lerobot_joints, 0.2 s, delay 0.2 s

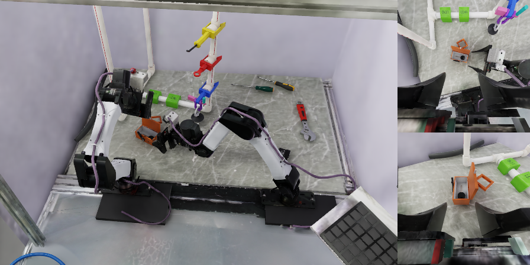R joints 66 129 62 55 3 1, 237 215 50, 44 88 -19, 89 -45 0, 77. L joints -2 45 59 -59 8 8, 203 276 229, 69 -17 -71, -24 -97 0, 87. Camera -740 -45 1165, 67 7 -74, 9 -100 -1
{"right_j1.pos": 66.4, "right_j2.pos": 129.2, "right_j3.pos": 62.5, "right_j4.pos": 55.4, "right_j5.pos": 3.1, "right_j6.pos": 0.8, "right_grip.pos": 89, "left_j1.pos": -1.6, "left_j2.pos": 45.4, "left_j3.pos": 58.6, "left_j4.pos": -59.4, "left_j5.pos": 8.4, "left_j6.pos": 8.1, "left_grip.pos": 100}

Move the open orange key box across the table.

{"right_j1.pos": 66.3, "right_j2.pos": 133.2, "right_j3.pos": 65.7, "right_j4.pos": 55.8, "right_j5.pos": 2.8, "right_j6.pos": 0.7, "right_grip.pos": 88, "left_j1.pos": -1.6, "left_j2.pos": 45.4, "left_j3.pos": 58.5, "left_j4.pos": -59.4, "left_j5.pos": 8.4, "left_j6.pos": 8.1, "left_grip.pos": 100}
